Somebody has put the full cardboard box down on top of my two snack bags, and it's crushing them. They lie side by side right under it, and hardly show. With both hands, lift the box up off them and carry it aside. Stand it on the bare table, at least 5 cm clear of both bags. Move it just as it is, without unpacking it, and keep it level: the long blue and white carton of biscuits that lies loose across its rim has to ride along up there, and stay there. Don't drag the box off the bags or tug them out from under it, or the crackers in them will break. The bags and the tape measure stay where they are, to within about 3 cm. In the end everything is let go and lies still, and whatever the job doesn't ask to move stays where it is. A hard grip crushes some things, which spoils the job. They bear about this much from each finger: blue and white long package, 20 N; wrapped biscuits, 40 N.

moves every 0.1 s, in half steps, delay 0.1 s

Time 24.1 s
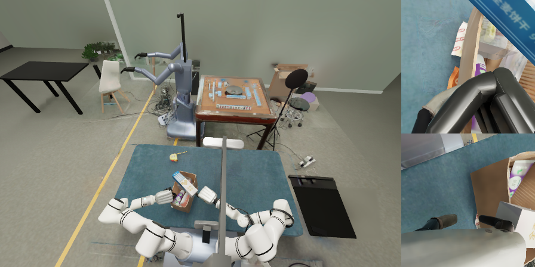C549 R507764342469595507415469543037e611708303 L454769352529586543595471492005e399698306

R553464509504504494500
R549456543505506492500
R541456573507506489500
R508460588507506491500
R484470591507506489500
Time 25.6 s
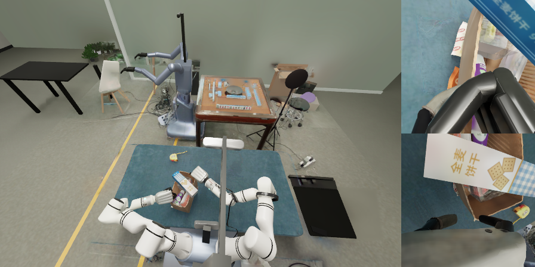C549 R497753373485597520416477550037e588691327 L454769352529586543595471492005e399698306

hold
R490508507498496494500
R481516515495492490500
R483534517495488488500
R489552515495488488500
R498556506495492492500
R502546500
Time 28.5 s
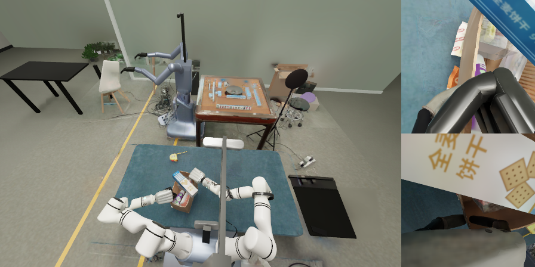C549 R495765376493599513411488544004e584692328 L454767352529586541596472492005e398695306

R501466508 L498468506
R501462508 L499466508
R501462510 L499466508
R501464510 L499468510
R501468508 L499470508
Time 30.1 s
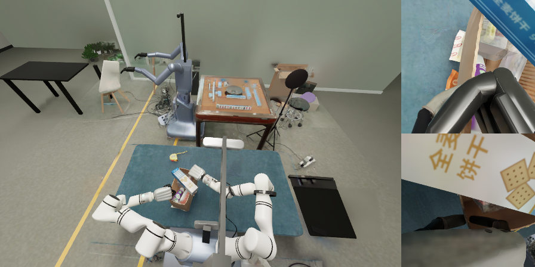C549 R495756377492599514411487544004e585684329 L454758353529586543596471492005e397687306

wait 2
R504500500 L504500500
R506500500 L506500498
R514502497 L512502497
R518502497500500502500 L518502497
R526504496 L524502496498500502499
R530504496 L528500496
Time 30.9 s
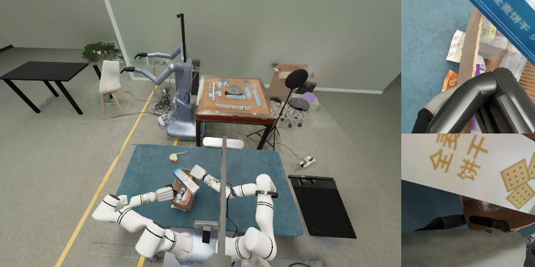C549 R498756377492599514411486544004e589685327 L458758352529586542596472492005e398686306

R536504496500500502500 L534500496
R540504495500500504500 L540502495500500502499
R548506495 L546502495500500504499
R552506495498500504500 L550502493
R558506492 L556502492498502504499
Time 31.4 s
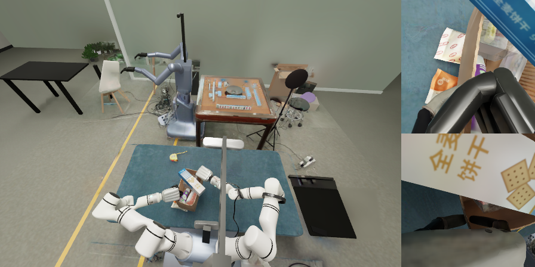C549 R509757376489598515411484543004e599688321 L468759351526586543596474493005e399684308

R562508492498500504500 L562504492
R564508494 L562504492500502504499
R564510492 L563504490
R564508492500500502500 L563504490498500504499
R566508494500500504500 L566502492
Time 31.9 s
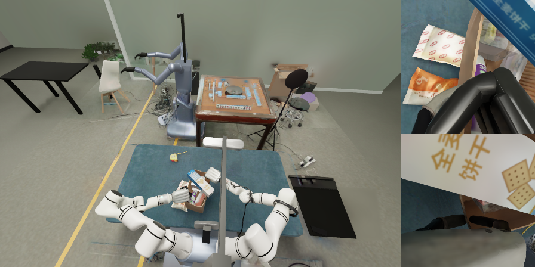C549 R524759374486598514412481543004e613692309 L484760350523587542597478492005e400685311

R566510494 L566504492498500502499
R564510494502500502499 L566504492498500502499
R564508494 L565504490
R564504494 L565502490498502500499
R562506494 L563504488
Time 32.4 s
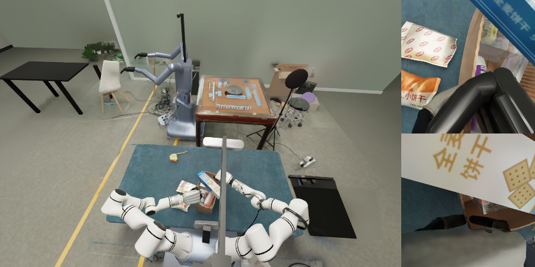C549 R541761372483598513413479544004e620693298 L500761348521588542598480493005e403692314

R560508494 L563506488
R560516494 L561514488
R558522494 L561520488
R534516498 L537514490
R522522499 L526520492
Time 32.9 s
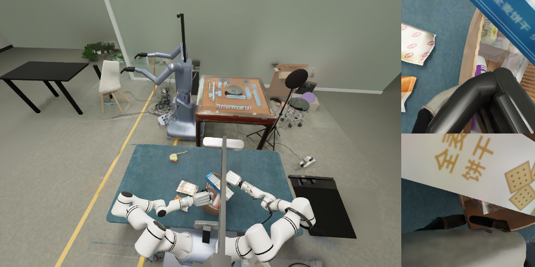C549 R554765370484598514412479543005e621688297 L513764346521589541598480493005e407704315

R520530501 L522528495
R520534499 L524530492
R512528499 L516526493
R506524500 L510522493
R502520500 L506518494
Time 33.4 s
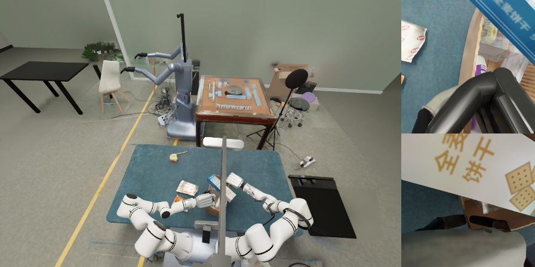C549 R557771370484598514412479543005e620691298 L517771346521589541598480493005e410710316

R502518502 L506514496
R502512502 L504510496
R502512500 L504508496
R500514502 L504510496
R500514502 L504512496
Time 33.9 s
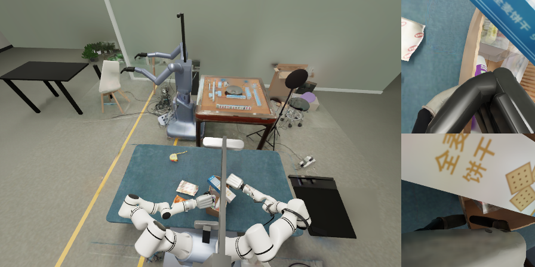C549 R557775370484598514412479543005e620694298 L517774346521589541598480493005e411712316

R500508502 L504506496
R500508500 L504504494
R500506498496502500535 L502502494500502500535
R500504498496502500535 L502502494500502500535
R498504498498500500520 L502502494502502502520
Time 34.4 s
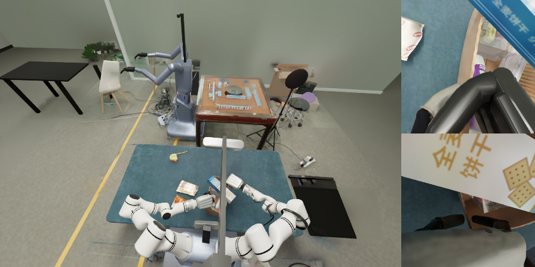C549 R558775371484598515413479544028e619695298 L517774346522588541598479493028e411713316

R494502496498500502506 L502502494502502502506
R496504494 L502502494
R496504494
R496502496
R496502498
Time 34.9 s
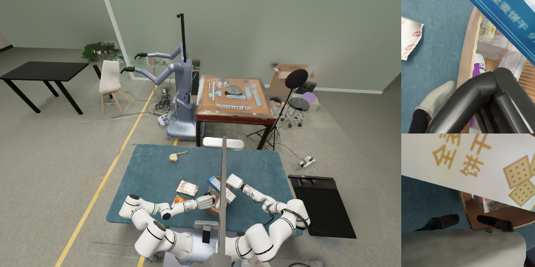C549 R558775370483598514413479544030e619695298 L517775346522588542598480492030e411713316

hold
hold
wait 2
R500488500 L500488500
R500476500 L500476500
R502452502 L500452504
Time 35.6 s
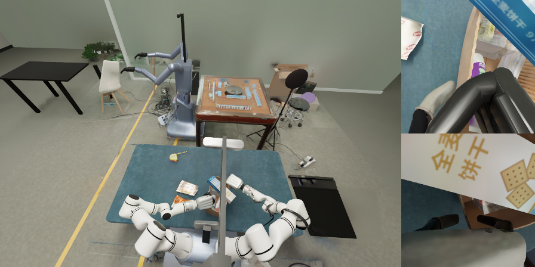C549 R558774370483598513413479544030e620692297 L517772345522588542598480492030e410710316

R502434502 L498436504
R528428504 L475432518
R554432502 L452438531
R580456503 L435456544
R588474502 L431470547
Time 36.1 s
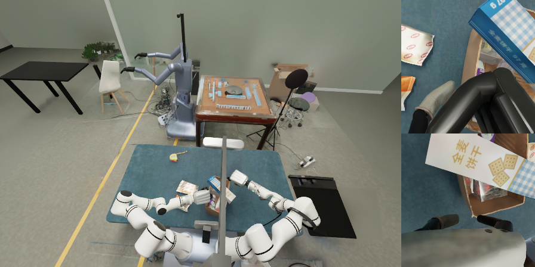C549 R566758370481597513413478544030e622681295 L510758350523589540597478493030e405697316

R574488499 L440488538506502504500
R552492501 L460488529
R526498500 L483494513
R512500501 L494496506
hold
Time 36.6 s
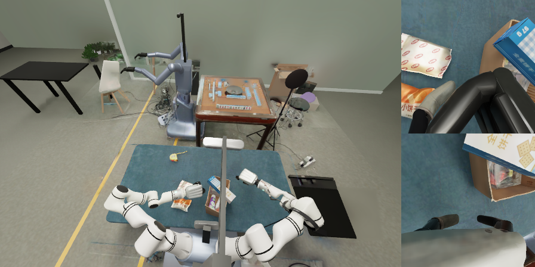C549 R577757370483598514413478544031e622678294 L501756356522588542598480492030e405686317

hold
hold
hold
hold
hold
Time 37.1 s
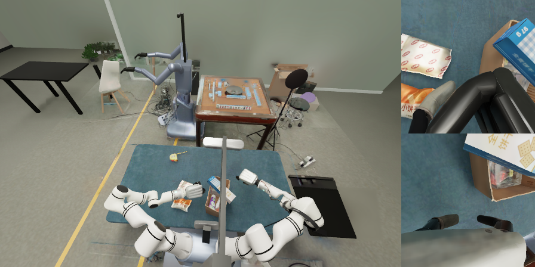C549 R577757370483598514413479544031e622678294 L501756356522588542598480492030e405686317

hold
hold
hold
hold
hold
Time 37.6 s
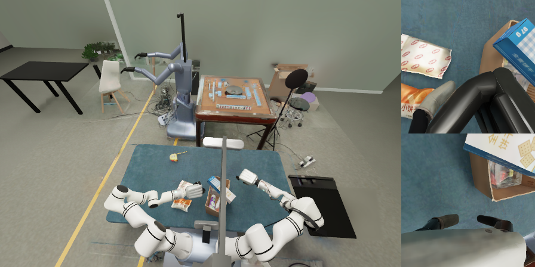C549 R577757370483598514413479544031e622678294 L501756356522588542598480492030e405686317

hold
hold
hold
hold
hold
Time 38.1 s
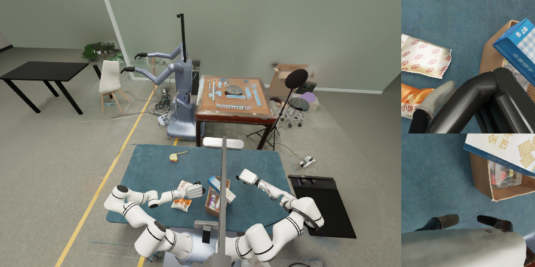C549 R577757370483598514413479544031e622678294 L501756356522588542598480492030e405686317

done
